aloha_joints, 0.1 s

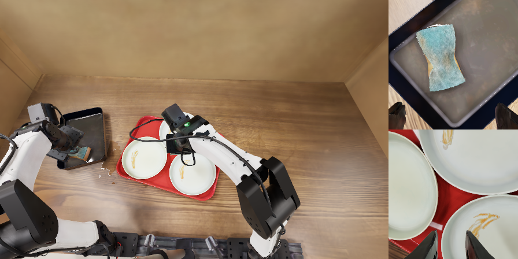R joints 40 108 83 -47 -6 32, 316 39 109, 17 28 -95, 17 -95 -25, 24. L joints 26 90 63 -42 -7 -42, 309 425 123, 27 27 -92, 92 -36 17, 73. Camera 20 -43 797, 49 3 -87, 4 -100 -1
[0.452, 1.567, 1.107, -0.739, -0.128, -0.729, 0.78, 0.694, 1.890, 1.457, -0.820, -0.096, 0.567, 0.25]

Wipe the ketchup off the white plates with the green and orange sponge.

[0.471, 1.677, 1.234, -0.817, -0.161, -0.797, 0.77, 0.684, 2.005, 1.584, -0.872, -0.203, 0.581, 0.24]
